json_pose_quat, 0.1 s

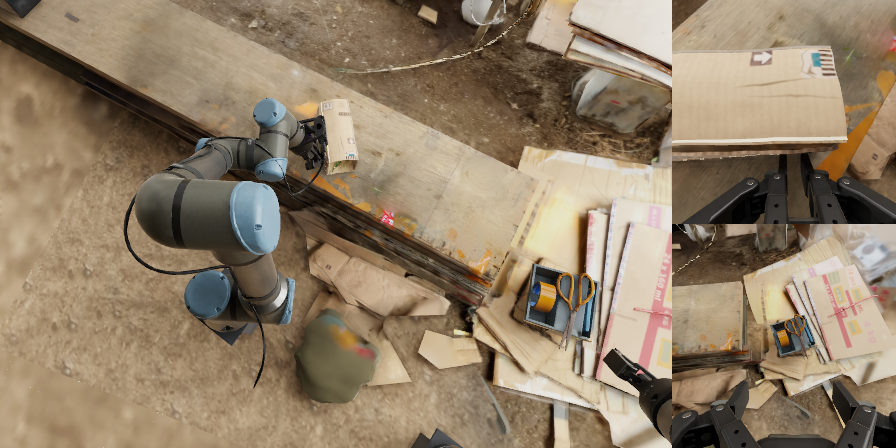R 369 -426 717, 49 2 -87, 1 -100 -1, 88. L 512 417 349, 27 -30 -91, -74 -68 0, 17. Camera 51 23 1545, 25 18 -95, 59 -81 0
{"right": {"position": [0.369, -0.426, 0.717], "rotation": [0.007, -0.968, -0.005, -0.251], "gripper": 0.088}, "left": {"position": [0.512, 0.417, 0.349], "rotation": [0.083, 0.896, -0.393, 0.189], "gripper": 0.017}}

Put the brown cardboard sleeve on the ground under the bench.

{"left": {"position": [0.518, 0.402, 0.349], "rotation": [0.074, 0.914, -0.354, 0.186]}}
